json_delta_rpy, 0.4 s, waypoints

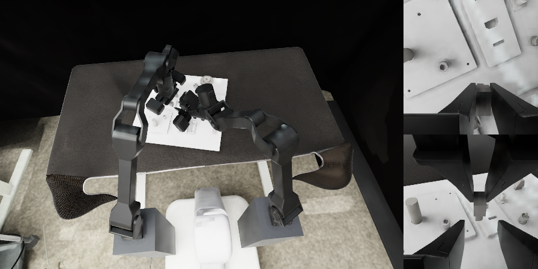R 434 69 101, 57 71 -43, 80 -59 9, 27. L 463 110 98, 14 4 -99, 80 -60 9, 9. Camera -116 7 841, 49 -2 -87, -9 -100 -2

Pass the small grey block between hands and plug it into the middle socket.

{"right": {"position": {"x": -45.5, "y": -114.8, "z": 31.2}, "rotation": {"roll": -3.0, "pitch": 5.7, "yaw": -10.7}, "grip": 0.39}, "left": {"position": {"x": 21.7, "y": 11.0, "z": -14.9}, "rotation": {"roll": 2.0, "pitch": -0.4, "yaw": -19.4}, "grip": 0.00}}
